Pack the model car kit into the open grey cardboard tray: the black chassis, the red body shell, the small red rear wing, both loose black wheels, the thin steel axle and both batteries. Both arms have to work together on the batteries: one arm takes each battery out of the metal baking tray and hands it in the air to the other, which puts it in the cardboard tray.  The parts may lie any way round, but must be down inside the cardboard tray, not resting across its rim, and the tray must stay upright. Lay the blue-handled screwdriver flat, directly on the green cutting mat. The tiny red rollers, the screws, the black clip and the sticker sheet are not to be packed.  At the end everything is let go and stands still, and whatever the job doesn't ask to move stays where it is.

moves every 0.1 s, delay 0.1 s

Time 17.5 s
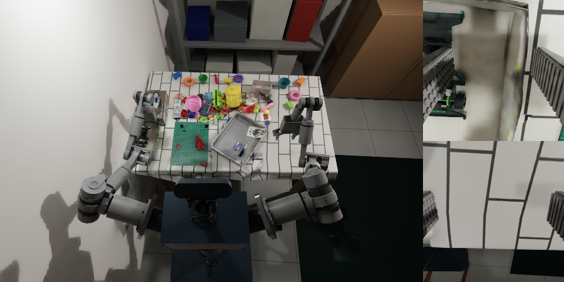C562 R600798413500600500600500503082e612768365 L412812440501600505600499501061e404761372

L560499498501496499500e517493502
L561500494501495500500e518493502
L561503489500494500500e518493502
L560504485499494500500e519493501
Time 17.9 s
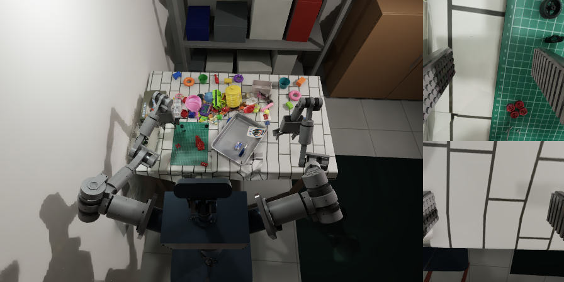C562 R600798413500600500600500503082e612768365 L439812439503600506599497510061e411759372

L556505481499494500500e519492501
L551506479499493500500e517493500
L545507477498493501500e517493499
L539507477498494501500e517493499
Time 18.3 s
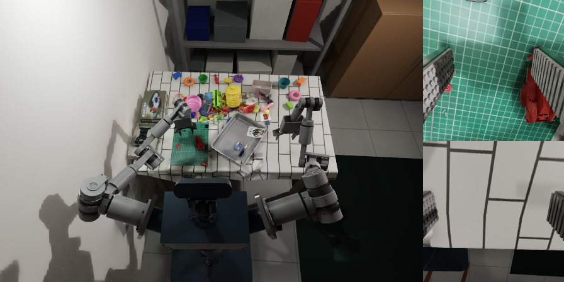C562 R600798413500600500600500503082e612768365 L463815430503600504598496522061e419756373

L534507478499494501500e514494499
L527507481499494502500e512495499
L520506484499495502500e511495499
L514504488499497501500e508497499
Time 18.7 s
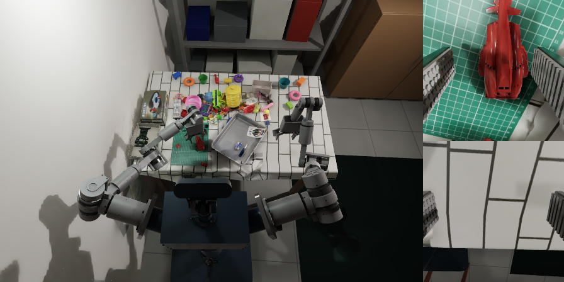C562 R600798413500600500600500503082e612768365 L477818421501600502595499532061e424754372

L508502493e504498499
L503501497e502499500
hold
hold
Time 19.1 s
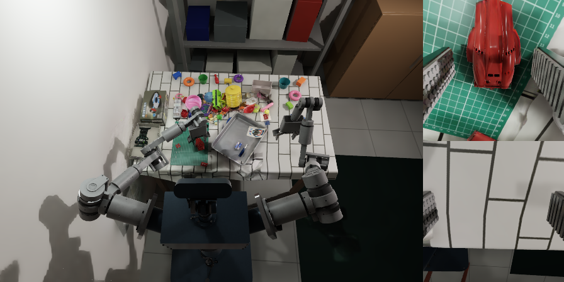C562 R600798413500600500600500503082e612768365 L480819419500600501594499533061e426753372

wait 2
L500506501500499500508
L501512501500500500508
L500513500500501500507
L500512500e494497504
L500511500e493494506
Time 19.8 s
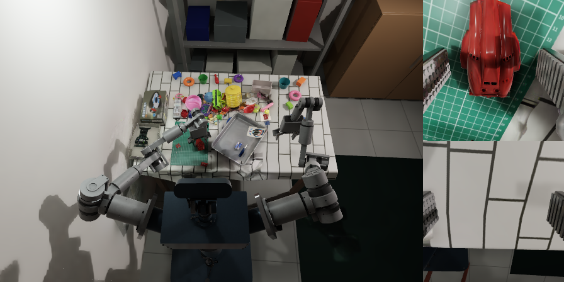C562 R600798413500600500600500503082e612768365 L481823419501600501594499533068e426754371

L497508502
L498505501
L499502500500500500493
L500501500500500500493e498496503
